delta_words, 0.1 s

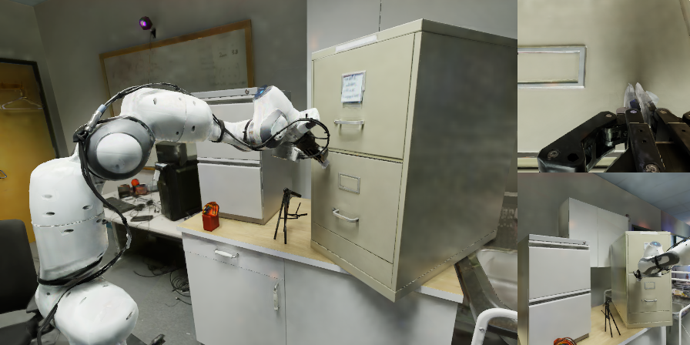R 228 205 883, 62 69 36, -49 -1 87, 0. Camera 590, -1 24 97, 100 5 0

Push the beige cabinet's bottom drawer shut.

R right 1 up 14 near 4 tipright 2 open 1
